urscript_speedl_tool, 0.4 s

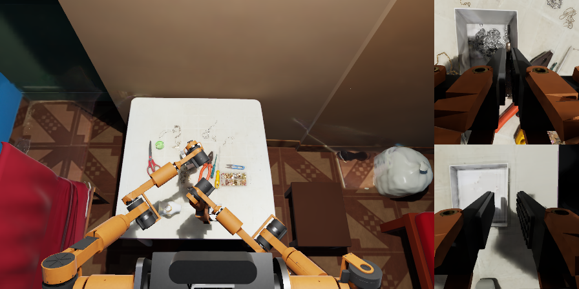R -3 1411 276, 21 98 -2, -8 0 -100, 23. L -82 1378 590, -1 95 30, 90 -13 41, 4. Camera 1496, 2 91 42, 100 -2 0

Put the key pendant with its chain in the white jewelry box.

speedl(in_tool([-0.005, 0.003, -0.001, 0.00, 0.00, 0.00]), a=5) # right
rq_move(168) # right
speedl(in_tool([0.002, 0.003, -0.001, 0.00, 0.00, -0.01]), a=5) # left
rq_move(244) # left
